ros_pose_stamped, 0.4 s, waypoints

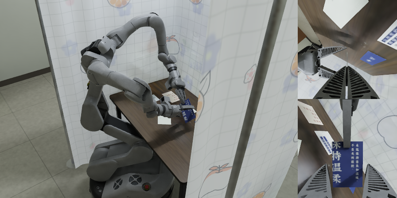R 528 8 114, 66 61 -45, 66 -17 73, 113. L 510 72 144, 35 -79 -50, 66 59 -47, 1. Camera 433 -1490 1227, -9 82 -56, 99 10 0
right_pose: {position: {x: 0.5285, y: 0.0085, z: 0.1140}, orientation: {x: 0.559, y: 0.641, z: 0.523, w: 0.058}}
right_gripper: {position: 0.1130}
left_pose: {position: {x: 0.5099, y: 0.0719, z: 0.1443}, orientation: {x: 0.250, y: 0.830, z: -0.380, w: 0.323}}
left_gripper: {position: 0.0011}

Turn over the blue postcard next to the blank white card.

right_pose: {position: {x: 0.5141, y: -0.0019, z: 0.1211}, orientation: {x: 0.560, y: 0.640, z: 0.523, w: 0.058}}
right_gripper: {position: 0.1149}
left_pose: {position: {x: 0.5096, y: 0.0713, z: 0.1444}, orientation: {x: 0.249, y: 0.830, z: -0.380, w: 0.324}}
left_gripper: {position: 0.0000}
